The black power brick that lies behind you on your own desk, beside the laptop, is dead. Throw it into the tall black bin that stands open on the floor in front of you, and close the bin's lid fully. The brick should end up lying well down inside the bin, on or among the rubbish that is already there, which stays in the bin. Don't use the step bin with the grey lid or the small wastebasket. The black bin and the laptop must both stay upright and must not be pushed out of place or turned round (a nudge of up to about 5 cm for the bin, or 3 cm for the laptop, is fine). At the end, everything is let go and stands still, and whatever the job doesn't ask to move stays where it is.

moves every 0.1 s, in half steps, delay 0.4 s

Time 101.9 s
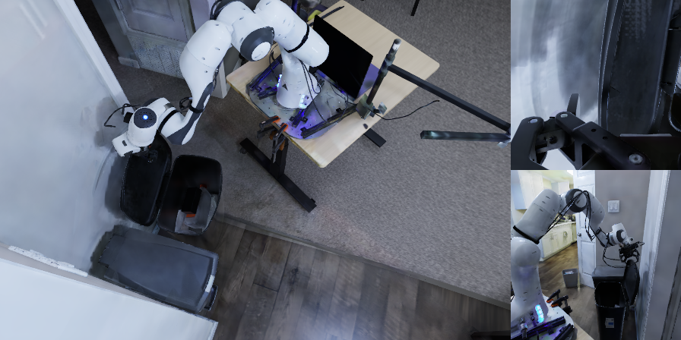C563 R376790409460591509590541487088e488675461

R551492485497502512500
R579494487497502514500
R601492489497502514500
R588490496497502512500
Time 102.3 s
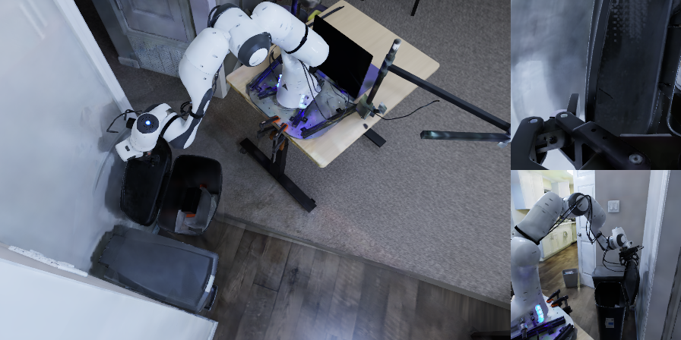C563 R377796408460591508591541488088e487678459

R595494502497504510500
R597498503497504512500
R597500503495502512500
R602508501495502512500
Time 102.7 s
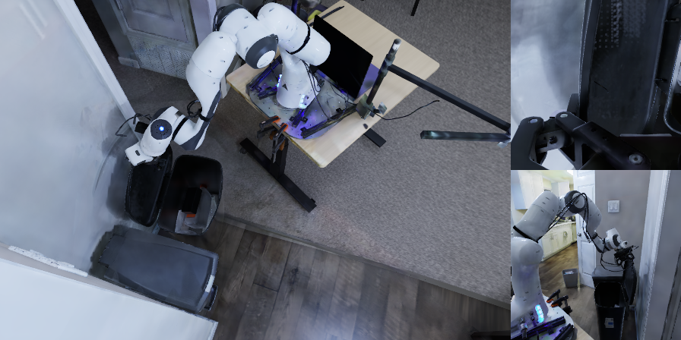C563 R384796404454589508588546489088e492676456

R606514501495502510500
R604516501495502510500
R602524501495502510500
R600530501495502512500
